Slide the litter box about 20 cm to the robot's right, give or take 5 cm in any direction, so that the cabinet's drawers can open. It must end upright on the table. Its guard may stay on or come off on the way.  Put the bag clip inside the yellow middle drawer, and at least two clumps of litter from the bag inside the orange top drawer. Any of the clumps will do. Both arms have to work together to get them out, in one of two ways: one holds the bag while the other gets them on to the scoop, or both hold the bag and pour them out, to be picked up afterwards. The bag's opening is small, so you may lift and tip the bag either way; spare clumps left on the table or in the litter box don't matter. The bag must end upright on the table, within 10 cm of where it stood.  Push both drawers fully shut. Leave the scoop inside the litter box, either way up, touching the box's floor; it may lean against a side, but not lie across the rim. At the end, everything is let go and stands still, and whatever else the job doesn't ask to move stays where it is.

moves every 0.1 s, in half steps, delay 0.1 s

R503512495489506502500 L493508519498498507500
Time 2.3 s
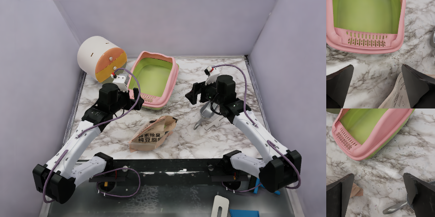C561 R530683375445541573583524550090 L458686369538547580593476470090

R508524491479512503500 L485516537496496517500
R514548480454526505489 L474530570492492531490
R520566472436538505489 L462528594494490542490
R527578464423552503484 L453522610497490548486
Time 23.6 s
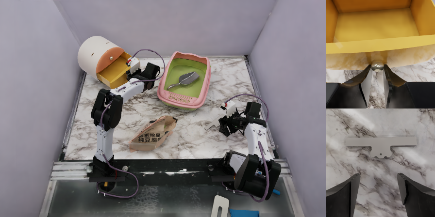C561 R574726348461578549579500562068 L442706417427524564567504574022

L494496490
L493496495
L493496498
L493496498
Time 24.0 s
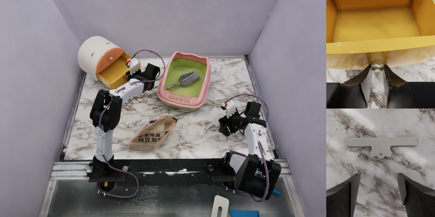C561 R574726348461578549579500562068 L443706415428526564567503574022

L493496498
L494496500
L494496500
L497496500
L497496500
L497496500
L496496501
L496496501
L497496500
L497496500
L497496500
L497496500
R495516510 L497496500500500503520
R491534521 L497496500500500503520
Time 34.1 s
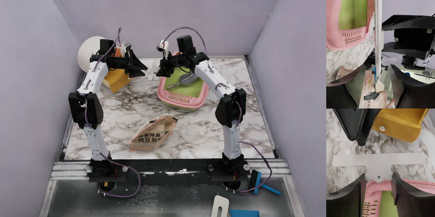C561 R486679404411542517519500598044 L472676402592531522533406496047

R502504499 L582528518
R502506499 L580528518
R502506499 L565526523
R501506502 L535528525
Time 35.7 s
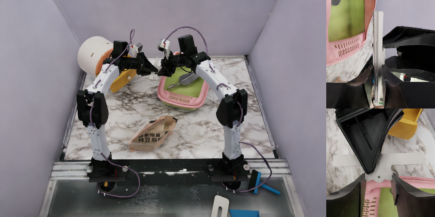C561 R487678404412544520522500598044 L486679405593531521532406495016

R490502495498496504490 L503506503
R490500495500496503490 L501504502
R490498495500494503490
R490496495500496503490
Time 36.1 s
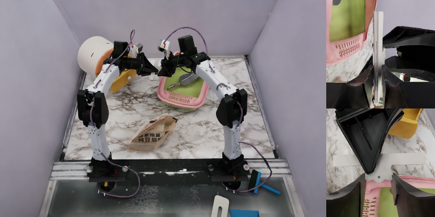C561 R488679405413544520522500598044 L486681405593531521533406496016

R490496495
R490496495
R490494495
R492494494
R492494494
R492494494
R492494494
R495492494500496503517
R498492494500496503517
R496492493500496503516
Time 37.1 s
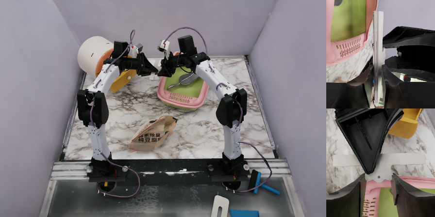C561 R487679404412544519521500598051 L486681406592532522534406496016

R503492500 L500494497
R523486499 L496492498
R541476496 L496492498
R573458489 L479482494
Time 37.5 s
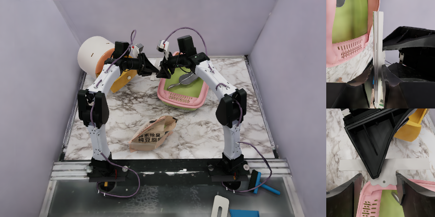C561 R486679404411542517519501598060 L487681406592533523535406496016

R602442483 L461472492
R617430454502504487500 L428466496513498515490
R621422426506504476500 L399456503526494530490
R596432385513502460500 L384462516545490551490
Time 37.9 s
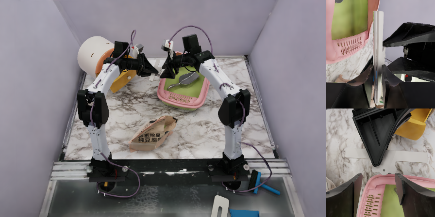C561 R492675399410542511513504599060 L484680405591535522537407494016

R569452357519498446500 L393488517551490567490
R553478342526494432504 L409518511547494581490
R554498339530492421500 L417530511545496588490
R572508355537494415506 L417526514543502595490
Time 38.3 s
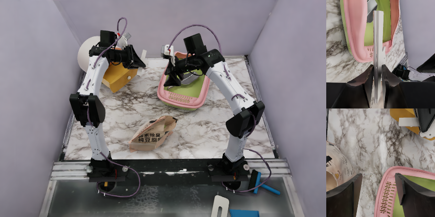C561 R494664375415553503500494600062 L467675412575552541564427475016

R588508373546496412500 L415528518541504599490
R597506389554496413500 L412526521535508602490
R601502399561494418500 L408528519531510606490
R599502425562494425500 L403524523522514608490
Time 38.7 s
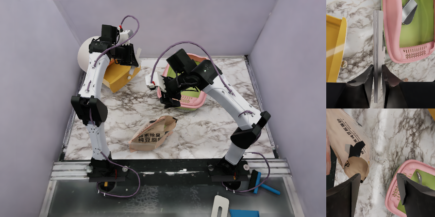C561 R493663347434575500479481596066 L457677416548569554587470461016

R596502451564496434500 L402522522519514610490
R589500489556504446500 L402518522514516610490
R580498513551510455500 L400520516508516613490
R575494538541516467500 L398530523503516595490
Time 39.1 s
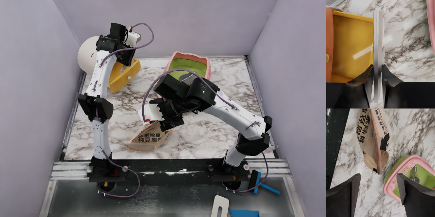C561 R496664329452587507459470586066 L447680422515579560586520453016

R569490549534518475500 L396542530500514582490
R564488553528520481500 L409562529494508548490
R560488551527520485500 L427566532491506521490
R558488548525518486500 L440558534496502501490
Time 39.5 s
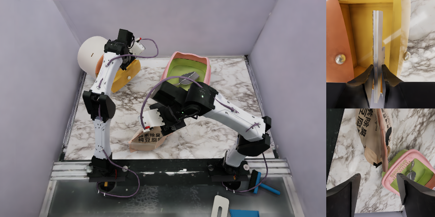C561 R498665329457589513457467584066 L436690425491582556568546443016

R556488546522518486500 L449564533498500494490
R552490542521516487500 L463574524496500490490
R541494538518514487500 L479574521496502490490
R526498533515510490500 L487558522501502489490
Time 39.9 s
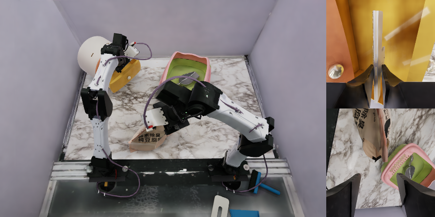C561 R503663331460590519459464584066 L427701428489584553569545443016

R514502525512508492500 L493544522502504490490
R506502516509504495500 L490528516503502492490
R501502510506502498500 L492514512502502493490
R497504505 L494508505502500493490
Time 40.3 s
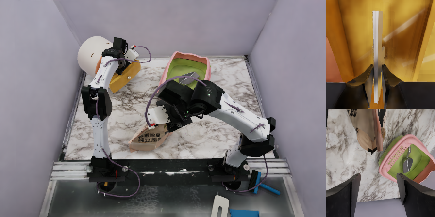C561 R506663333464590524460461583066 L427706431491583554569545443016

R496502501 L496504501499500493490
R494502500 L494504500499500493519
R494500500 L495506497498500494519
R494500500 L495504497498500494518
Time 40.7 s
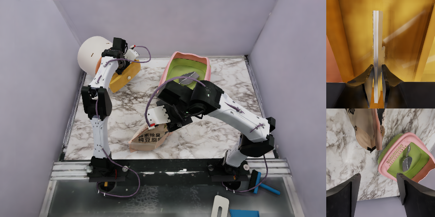C561 R506663334465590525460461583066 L427706431492583555569544443032

R494500500 L497504497
R494500500 L502504496
R494500500 L502504496
L502502496
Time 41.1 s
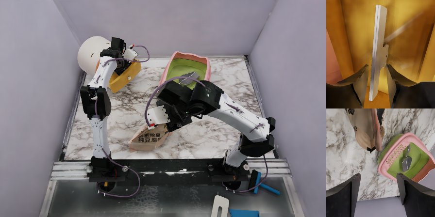C561 R506663334464590525460461583066 L426706432494583555570543443034

L500502497
L499502496
L499502496
hold
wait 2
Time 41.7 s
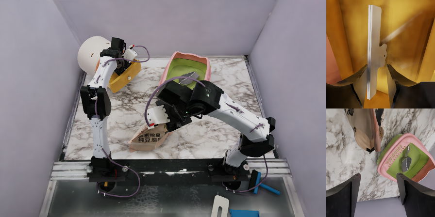C561 R505663334464590525460460583066 L426707431494584555570542443034

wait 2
L506482495
L512464489
L525428481
L533396477
